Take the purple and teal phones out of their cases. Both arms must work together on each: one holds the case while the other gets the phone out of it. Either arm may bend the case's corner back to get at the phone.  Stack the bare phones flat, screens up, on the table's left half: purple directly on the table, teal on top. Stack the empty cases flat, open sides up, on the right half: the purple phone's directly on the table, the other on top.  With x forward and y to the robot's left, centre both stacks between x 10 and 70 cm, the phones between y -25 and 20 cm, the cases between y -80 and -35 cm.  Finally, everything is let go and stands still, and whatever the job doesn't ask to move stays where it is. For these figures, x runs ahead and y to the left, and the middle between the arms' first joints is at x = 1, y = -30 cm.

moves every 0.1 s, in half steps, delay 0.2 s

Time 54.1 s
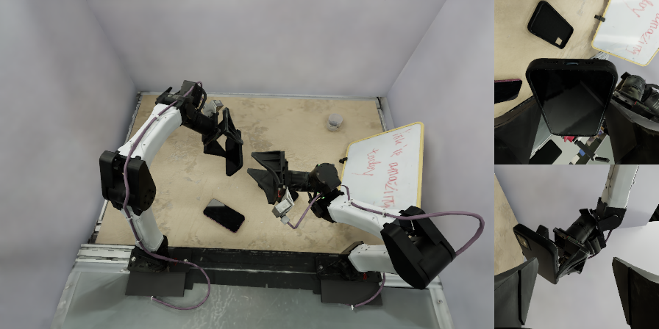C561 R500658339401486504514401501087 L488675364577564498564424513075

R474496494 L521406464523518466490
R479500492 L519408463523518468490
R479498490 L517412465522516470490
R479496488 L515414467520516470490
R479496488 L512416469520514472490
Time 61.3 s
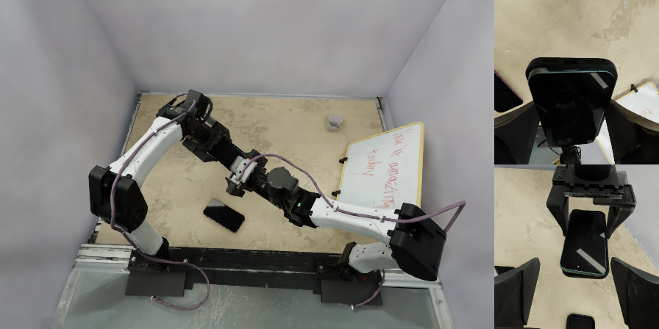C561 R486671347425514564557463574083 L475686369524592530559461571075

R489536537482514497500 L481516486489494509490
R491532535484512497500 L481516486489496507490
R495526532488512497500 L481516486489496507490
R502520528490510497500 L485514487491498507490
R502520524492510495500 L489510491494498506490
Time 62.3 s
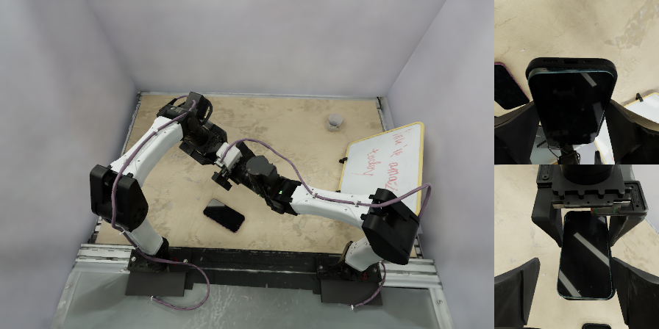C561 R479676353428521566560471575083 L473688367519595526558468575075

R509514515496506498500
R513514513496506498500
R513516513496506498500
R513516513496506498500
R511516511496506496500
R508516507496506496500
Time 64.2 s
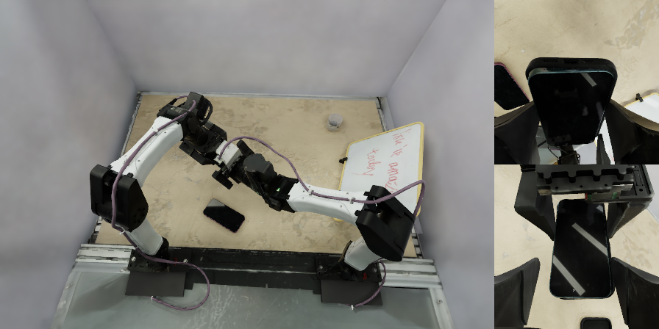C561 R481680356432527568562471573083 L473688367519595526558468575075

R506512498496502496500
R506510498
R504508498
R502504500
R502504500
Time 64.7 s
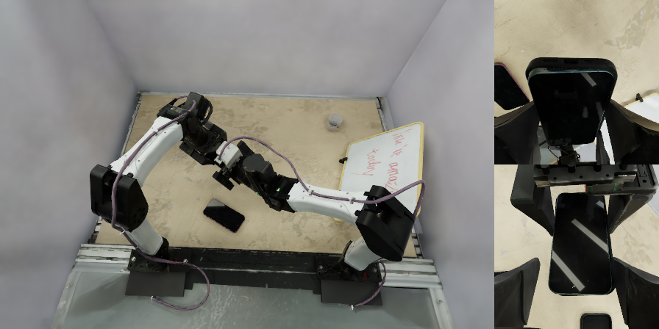C561 R482682356433529568562471573083 L473688367519595526558468575075

R502504500
R502504500
R502504500
R502504500
R502504500
R502504498
R502504498
R502504498
R502504498
R504506500498502498500
R506508500
R508508501496504496500
R510510501496504496500
R508510501496504496500
R508510501
R508508501
R506508500
R506506500
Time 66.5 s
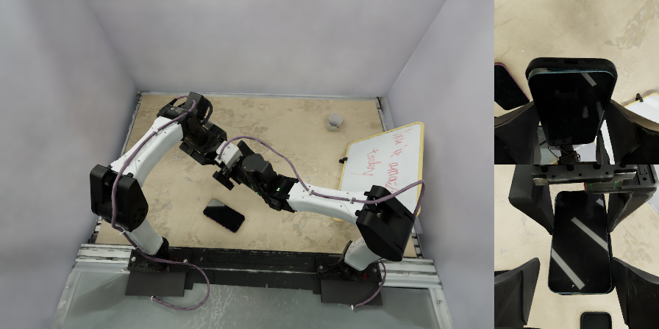C561 R483682356434531569563471573083 L473688367519595526558468575075

R504504500
hold
hold
R498496502
R498496502
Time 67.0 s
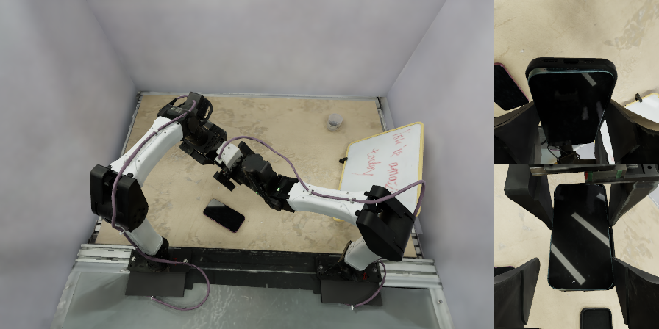C561 R484684356436533569563471572083 L473688367519595526558468575075

R498496502
R498496502
R498496502
R498496502
R498496502
R498496500502500502460
R498496500502500502460
R494496496502498502460
R494496496502498502460
R496496496502498502460
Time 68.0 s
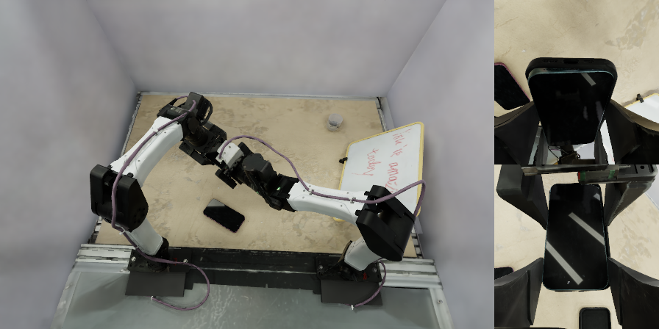C561 R484683356436533570564471572071 L473688367519595525558468575075

R502490498500498500490
R506484498498500498490
R515476487
R522468474
R526466470
R528466472
R524468474 L494500504
R520474477 L494500500
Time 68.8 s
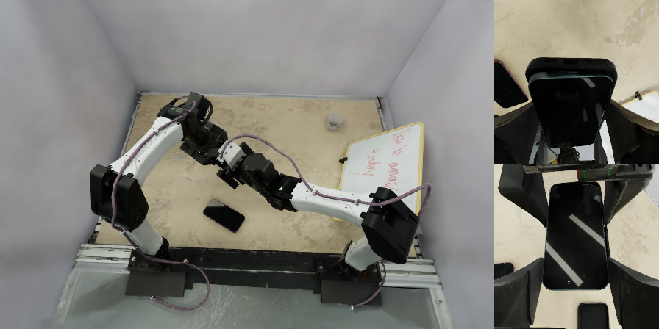C561 R487682355437535570563471572071 L474688367521594526557467575075

R514478481 L492502497
R509478485 L492502497
R507480487 L494502498
R507480487 L494502498
R507480487 L494502498
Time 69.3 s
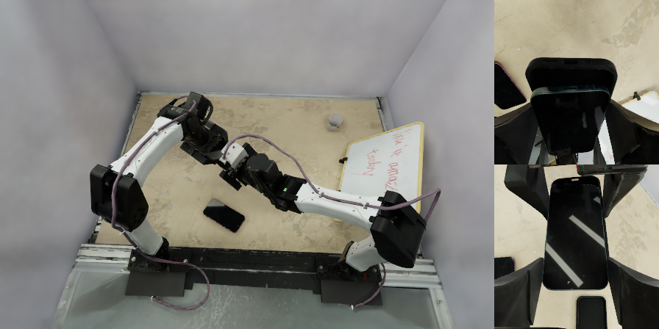C561 R488681354437536569563471572071 L474688368521594526557467575075

R507480489 L496500498
R500480494
R496484500 L504498496
R496490504 L506498496
R496492504 L506498498
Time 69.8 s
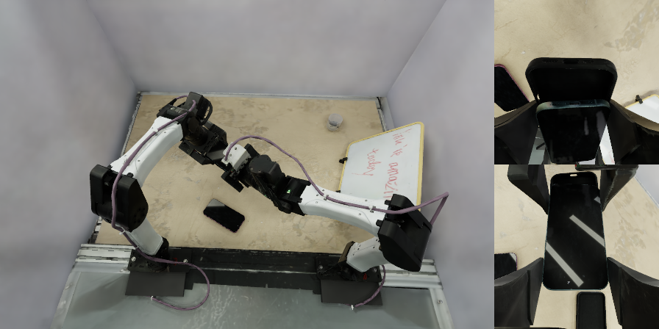C561 R489679351437536569563471572072 L472688368518595526558468575075

R496492504 L506498498
R496492504 L504498498
R496492504 L504498498
R496492504 L504498498
R496492504
R496494504
R496494504
R496494504
R496494504
R496494502
R496494502
R496496502
R498496502
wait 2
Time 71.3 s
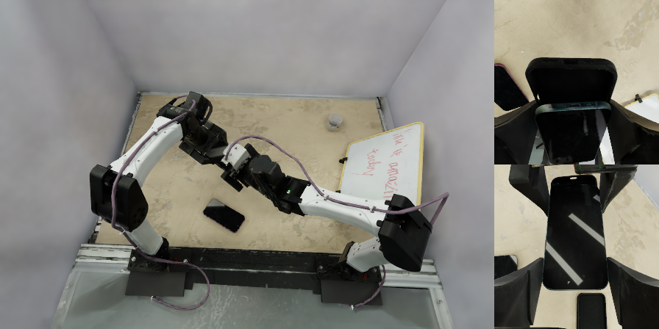C561 R489679352437534570563471572072 L472688368519595526558468575075

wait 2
R520496481
R541492461
R554490448502498502490
R558492426498496506490
R551500416491494507490
R535520433490494501490 L498502504
R504538430480490502490 L498500504
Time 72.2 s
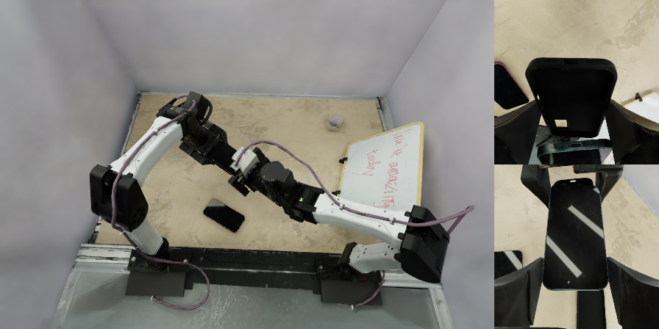C561 R495672344434527570564473572072 L473688367519595525558468575075

R477552430472486502490 L498500504
R471562434470484500490
R461568429468482501490
R453576430466480503490
R457576438470482502490
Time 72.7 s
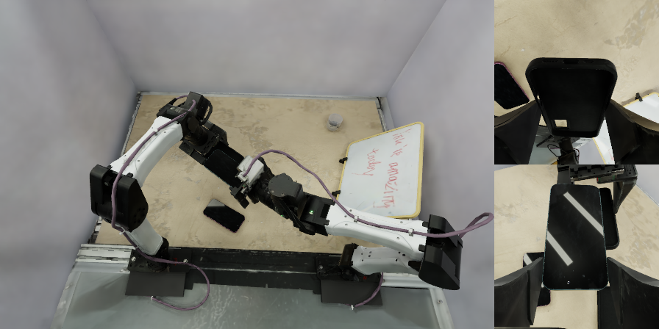C561 R492669334427524564562484577072 L473688367519595525558468575075

R464594447474484502490
R477610458480486500490
R485614465484488499490
R489620467486490495490
R490614471490490497490
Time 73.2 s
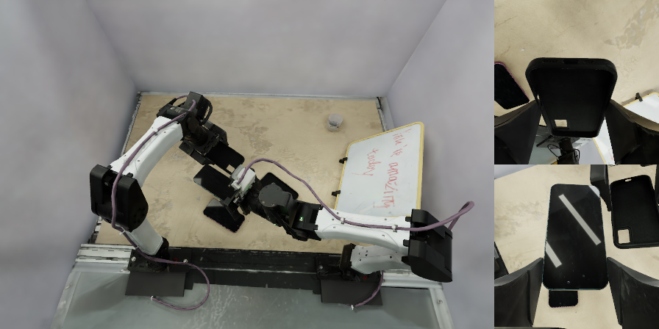C561 R484681327422527557558497581072 L473688367519595525558468575075

R492612473494492500490
R498592478494492498490
R500592478494494498490 L522512496498500502490
R500588480496494500490 L543522489494502504490
R500594480496494500490 L555530486492502505490
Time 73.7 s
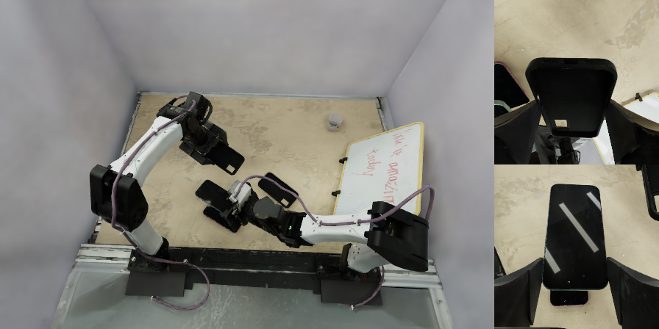C561 R483698325422530554556498583072 L473688367519595525558468575075

R508596481494494496490 L574540482489504507490
R509578483496496496490 L578544480489502509490
R509552485 L574540482489500509490
R507536485 L576540480489498511490
R513532485496496496490 L574542480489498511490
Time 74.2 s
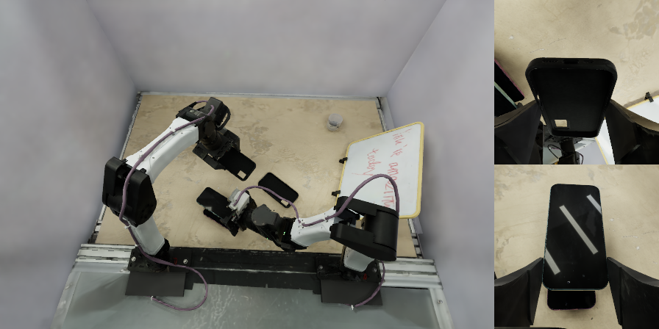C561 R481709324421528554556499583072 L486694363517597519562475574075

R517532485494496494490 L570544477487498513490
R519536483495496492490 L570546471485498513490
R521540484493496489490 L568548471485498515490
R521542484493496487490 L564546471485498515490
R519540483493496487490 L565546469485498515490
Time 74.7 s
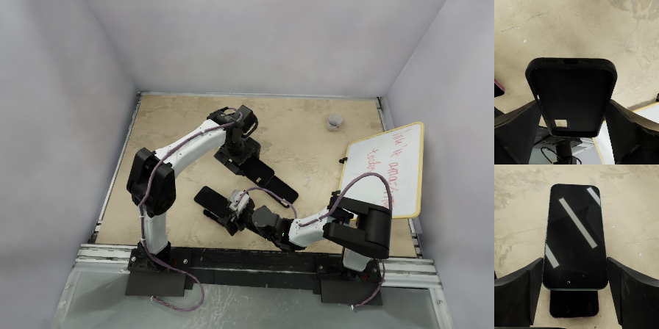C561 R480708324419525554556500583072 L502701361512598514564482574075

R511530487495496490490 L563546467485498515490
R507522491497496492490 L557546466485498515490
R503516492496496494490 L536536471487498513490
R502510494 L524536474489498513490
R502506496 L516532477489498513490
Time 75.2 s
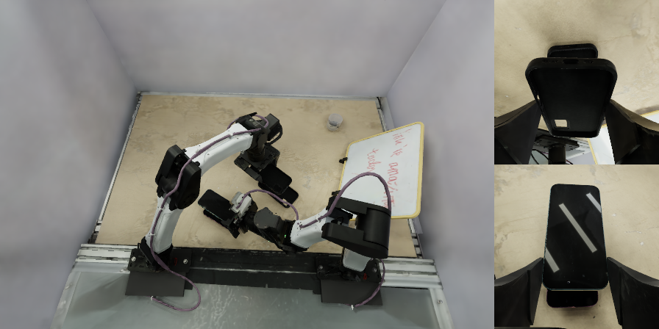C561 R482713323420529553555500583072 L517708357508599508566488574075

L516532479489500511490
L516534475491500511490
L512532475491500511490
R500496502 L508526477491500509490
R500496502 L506524480493500509490
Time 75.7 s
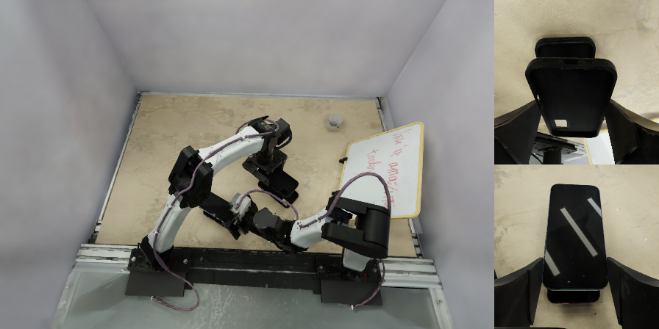C561 R483714322420531552554499584072 L521711356506600505566492575075

R500496502 L501526482493500509490
R498496502 L499528482493502509490
R498496502 L501530482493502508490
R498494502 L497526482493502508490
R498496502 L497520484493502508490
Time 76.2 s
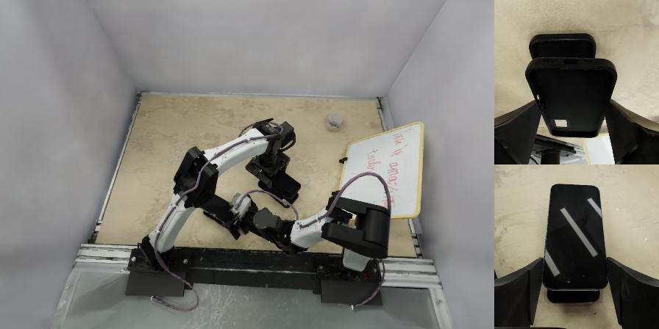C561 R483714322420531552554499584072 L523714355504600504566494575075

R498496502 L497516484493502508490
R498494502 L497516484496502506490
R498496502 L495514482496500506490
R498496502 L493514481494502506490
R498496500 L493514481493500508490
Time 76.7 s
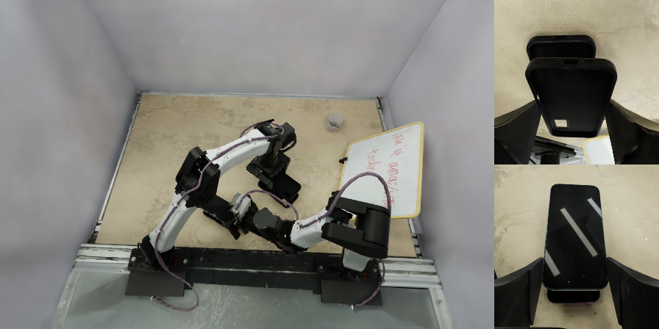C561 R483714322420531552554499584072 L524715355504600504566494575075

R498496500 L491514485496500506490
R498496500 L491512489496500506490
R498496500 L492508493
R498496500 L494506498
R498496500 L496504500
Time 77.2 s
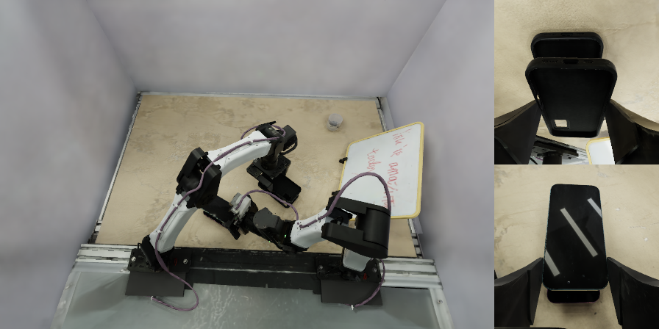C561 R483714322420531552554499584072 L523716353502600502566497575075

R498496500 L496504500
R498496500 L498504500
R498496500
R498496500
R498496500
R498496500
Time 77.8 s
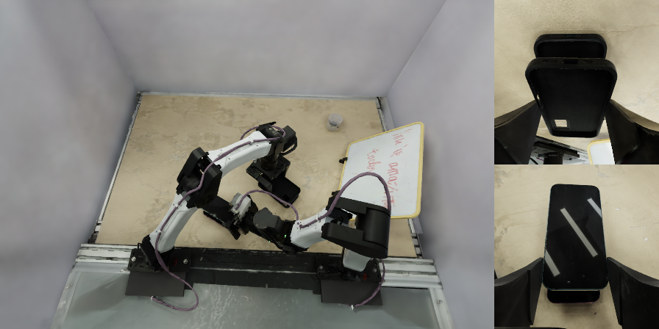C561 R483714322420531552554499584072 L523717353501600501566498575075

R498496500
R504506494 L500510500498500502490
R511516489500500498490 L498520500
R513520487 L498522500496502502490
R517530487498500494490 L500522500
R519534493498502494490 L504518502498502500490
R518536495499502492490 L504516502
R518538495497502492490 L506514504
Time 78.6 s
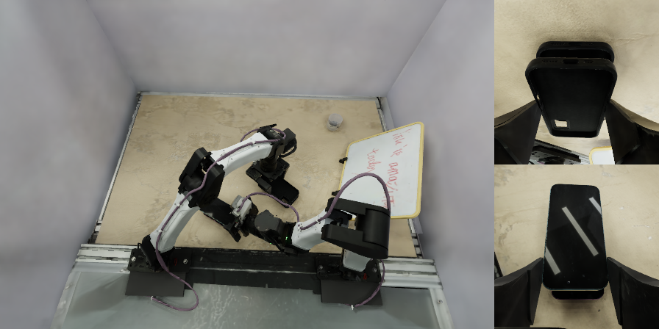C561 R483714320419530550553500585072 L522720352498600499566502575075

R514538497499502492490 L508512505500502498490
R512538499498502494490 L508512507
R510534499 L508510505
R512532499498502494490 L508506507
R512524499 L509504507
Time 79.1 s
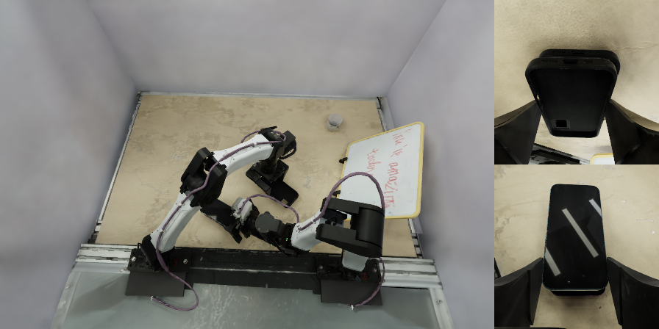C561 R484717320420532550553499585072 L522723352497600498566504575075

R510522499 L508504507
R512524499 L508504507
R512524499498502494490 L508504505
R512524499498502494490 L506504504
R514524499498502494490 L508504505
